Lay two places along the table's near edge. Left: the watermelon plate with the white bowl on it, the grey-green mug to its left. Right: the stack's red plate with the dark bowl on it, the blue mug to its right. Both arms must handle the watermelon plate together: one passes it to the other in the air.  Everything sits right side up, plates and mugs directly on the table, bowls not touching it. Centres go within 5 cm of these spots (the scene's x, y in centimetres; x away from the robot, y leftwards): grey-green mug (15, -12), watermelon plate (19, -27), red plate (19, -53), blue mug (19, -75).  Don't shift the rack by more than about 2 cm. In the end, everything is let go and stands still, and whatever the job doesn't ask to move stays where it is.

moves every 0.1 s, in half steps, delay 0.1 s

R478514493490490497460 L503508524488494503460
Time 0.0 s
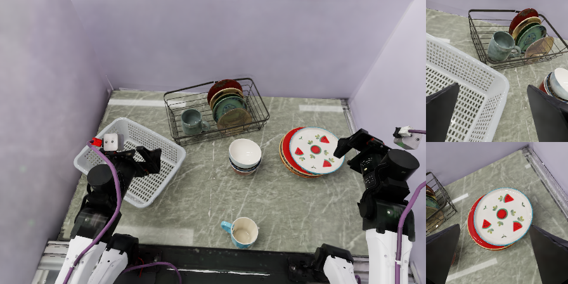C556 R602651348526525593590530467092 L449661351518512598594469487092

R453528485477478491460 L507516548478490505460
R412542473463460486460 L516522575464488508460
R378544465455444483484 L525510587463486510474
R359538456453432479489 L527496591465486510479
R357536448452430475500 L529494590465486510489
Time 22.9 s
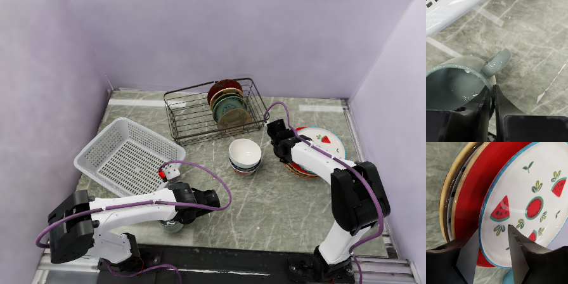C556 R579708376540573555577441523031 L472708324470579554588501547008

R496510494496500504476 L500500498500500500519
R502500494498502502490 L502502496
R500500494498502500490 L504502496
R500500494498502502490 L504502496
R500500494 L504502496
R502500494 L496474494496500502500
R500500494 L487444491494502506500
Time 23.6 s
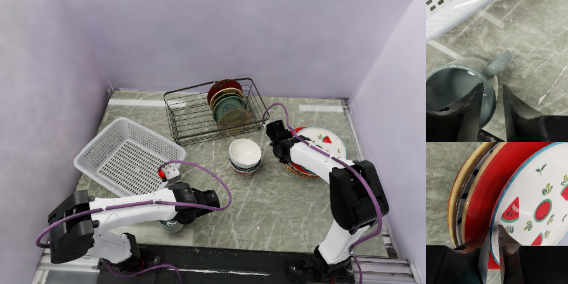C556 R578709376538575554577442525011 L471708324469578555588502547028

R513460489501504482490 L492390500501524518500
R529420486502506462490 L503346512510548528500
R529362490505502444490 L509346514516574539500
R528306496510498427490 L505364514523590551500
R494286494518472435492 L499394510523600561500
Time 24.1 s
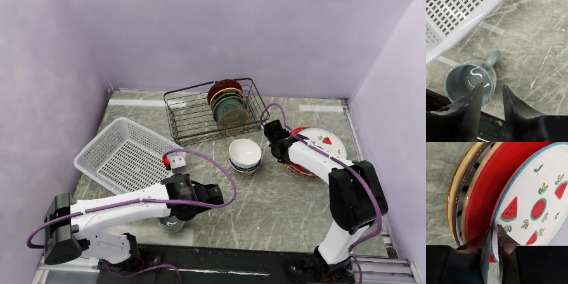C556 R578706375543573553572436529007 L474688324476573564596507528028

R459290480519444449495 L505406514526604563500
R435310454522418463500 L513410517527604561500
R426316436527404476500 L523412519529606556500
R424336426527398486500 L531418516531606552500
R418352433528394490497 L535426514531606550500
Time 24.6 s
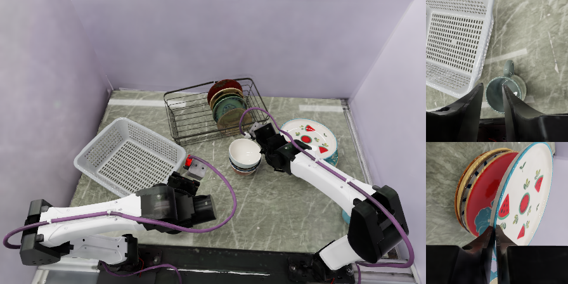C556 R565687367525568569545429554004 L474673324500560580587539471028

R406364437528392494497 L539434512531606550500
R400368436530388498497 L547436509531608548500
R398366432530386502497 L556438501529614546500
R399366424532386504497 L562438494529620544500
R401366419532386506497 L564436490528622542500
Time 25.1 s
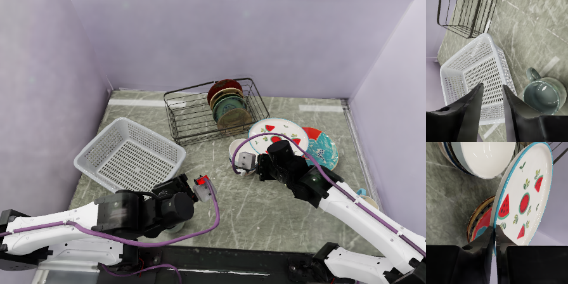C556 R547676350473569567504432573004 L476662324534553578542565437028

R399366416533384508497 L563436488530624540500
R405362423533392512497 L563430484532626538500
R412346433535400518497 L565414480532628532500
R429344458539424522497 L555406483532618528500
R447354479541444522497 L545412487530606526500
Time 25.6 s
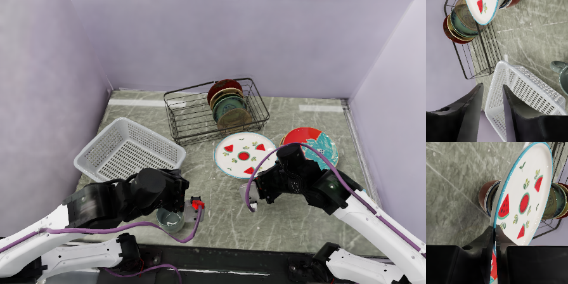C556 R533671334438572532462437568004 L479653325560558555482576438028

R466376498539466520497 L540432494523582521500
R480392507539482518497 L532448498515562515500
R487394515539490518497 L530462492510544505500
R489390519541494520497 L525468489508532498500
R489388523541494520497 L523474487506524494500
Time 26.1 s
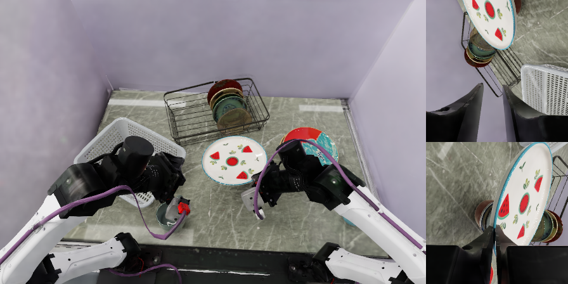C556 R529668330433571520452437562004 L481645328566565538451575455028

R489386523541494522497 L522472491505516490500
R489390523541496522497 L520470495505512488500
R491408517533498518497 L520466497507510486500
R491436515525500515497 L518468499505510488500
R493466516514502507497 L516474501505506490500
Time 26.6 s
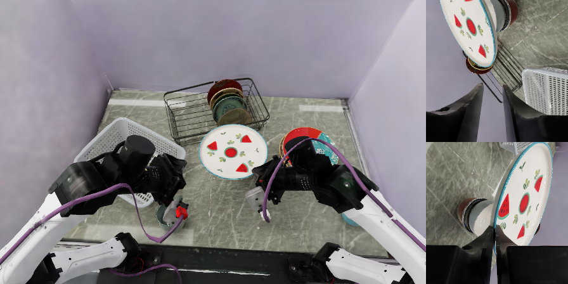C556 R528657331427563527455427551004 L482645326568566533448574458028

R495492516506504502497 L512480503506504492500
R499506512 L508492504
R498508508 L504500504
R498508504 L502504502
R498506502 L498506502
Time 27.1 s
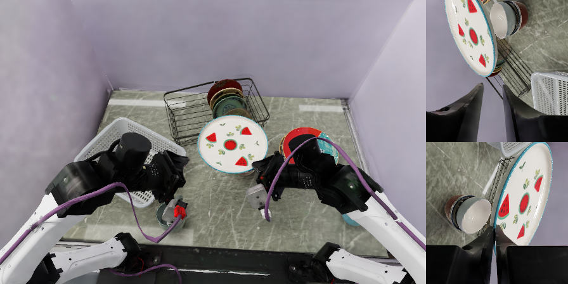C556 R527654333426560531457423547004 L484641326572561533451578462028

L498508500
L498508500
L498508500
L498508500
L496508500
L496508500
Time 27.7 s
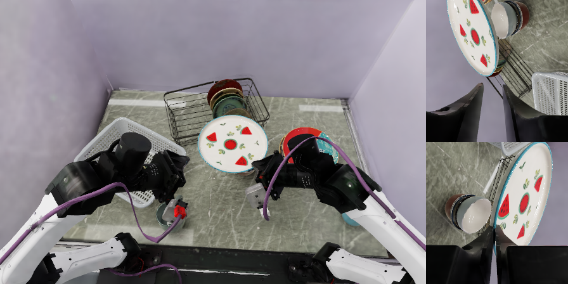C556 R527654333427560531457423548004 L484641326572561533451578462028

L496508502
L498504500
hold
hold
hold
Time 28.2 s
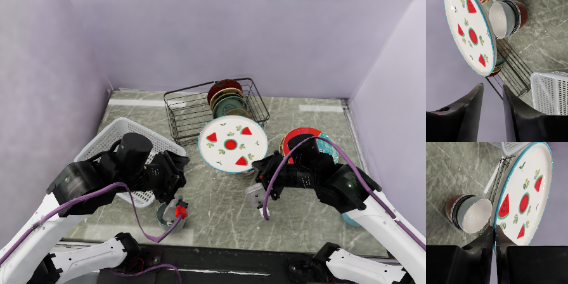C556 R527654333427560531457423548004 L484642326571562533450578462028

hold
hold
L521508513500500492512
L542516528499500486512
L558536541499500484509
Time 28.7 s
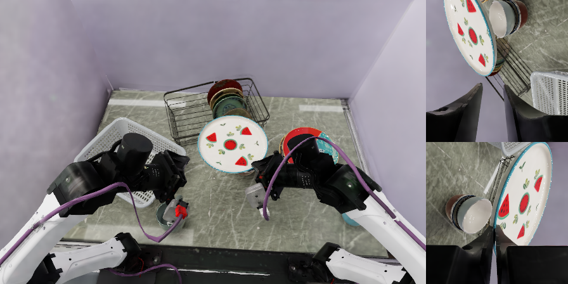C556 R527654333427560531457423548004 L484643327571562533450578462035

L569542548499500484500
L569536548499500484500
L565526544501500486500
L558518537501502488500
L552518529501502490500
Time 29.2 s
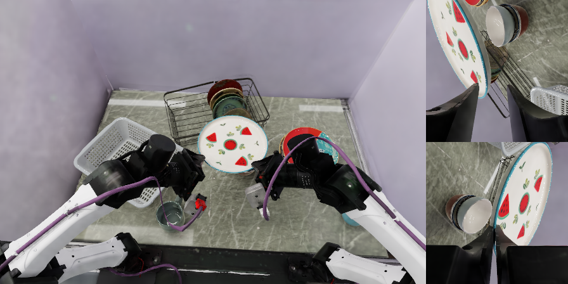C556 R527654333427560531457423548004 L493655334572562533452578460040

L537506520501502490500
L525500513500502492500
L516494505500502492500
L512492501500502492500
L514492499500502494500
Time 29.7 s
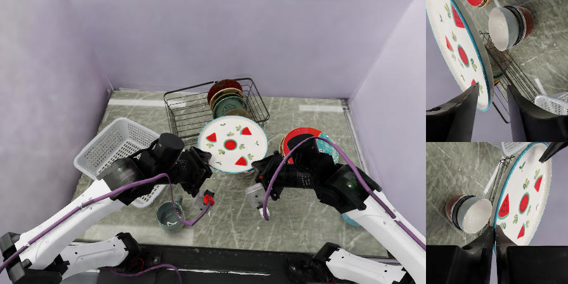C556 R527654333427560531457423548004 L497657338573560533453579460040

L512494497498502494500
L510496497
L508498498
L506500500
L502500500
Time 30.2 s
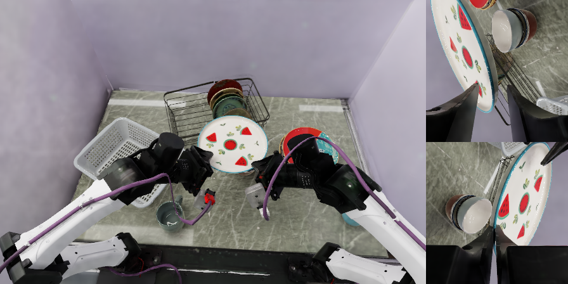C556 R527654333427560531457423548004 L498656338574558533455580460040

hold
hold
hold
L498500500500500500460
L498500500500500500460
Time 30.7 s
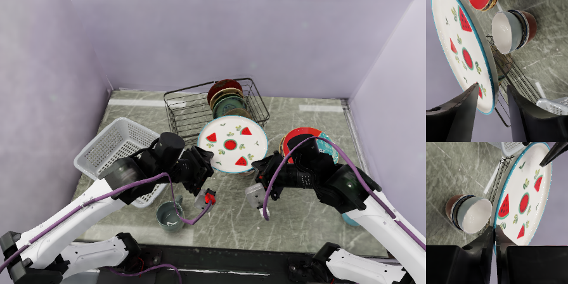C556 R527654333427560531457423548004 L499656338575558532455580460034

L498500500500500500473
hold
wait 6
R502514496496500496519 L504484502506500496497
R506528494490500495519 L506470504510502491497
R526530472483502487516 L508454506515502489497
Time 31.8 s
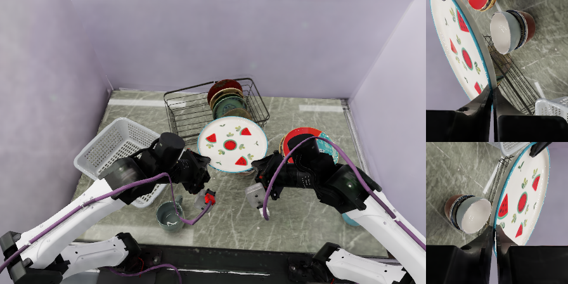C556 R527654333426559532458422547013 L498657337574559532455579459004

R551540447471504478500 L511436511521502485497
R583534449479512481500 L502452506521484483497
R610528454487520485500 L494468504521462483497
R639570478491534486500 L499498476521454481497
R652624497487544483500 L504512458519450477497
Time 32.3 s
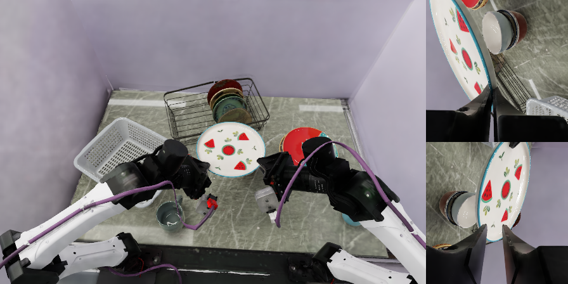C556 R533647330424553537462417542022 L498662334571562534454577455004

R649676516481548479500 L509518451518446473497
R640678524481548483500 L511516451518440467497
R634666530485548489500 L511524453516430463497
R632652531490548495500 L507536452514422461497
R630642531494548498500 L508558471516428471497
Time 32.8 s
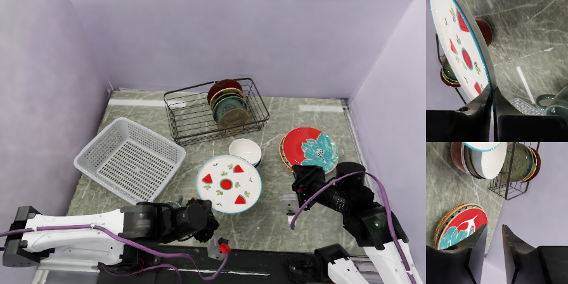C556 R561667336442552563475415547022 L499682313561566543457574448004

R630642531494550500500 L507576490519436481497
R632642531496550502500 L505578518521450481497
R632640531496552504500 L504570532525460477497
R622632527496550504500 L506558536527470474497
R612624524496546506500 L514550533527478474497
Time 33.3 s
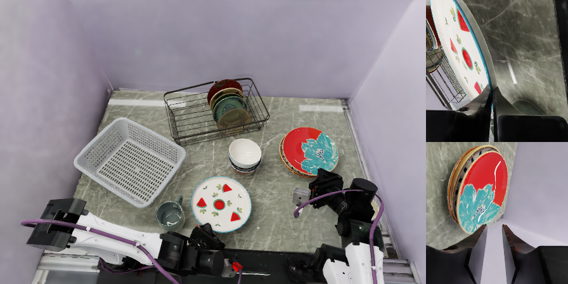C556 R588688345469545584490411544022 L498708306547569555465572440004

R592604525498536504500 L518524531527482476497
R582588525502532504500 L518502529527484476497
R560574527500524504500 L518480529525486477497
R542572528498518504500 L511480525523488483497
R529562524492514504500 L503484524521490489497
